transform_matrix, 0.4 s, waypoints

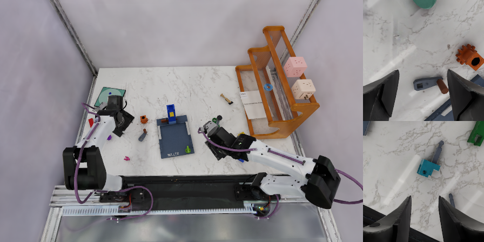R 176 -137 83, 47 20 -86, 60 -78 15, 34. L 308 310 81, 40 21 -89, 79 -56 22, 63. Camera -167 28 953, 50 0 -87, -1 -100 -1
right matrix: 0.641 0.603 0.474 0.176 0.590 -0.783 0.198 -0.137 0.490 0.153 -0.858 0.083; gripper: 0.034
left matrix: 0.458 0.795 0.398 0.308 0.800 -0.564 0.206 0.310 0.388 0.224 -0.894 0.081; gripper: 0.063

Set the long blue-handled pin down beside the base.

right matrix: 0.626 0.778 0.054 0.154 0.778 -0.628 0.028 -0.241 0.056 0.025 -0.998 0.052
left matrix: 0.513 0.519 0.683 0.265 0.372 -0.852 0.368 0.452 0.774 0.065 -0.630 0.059
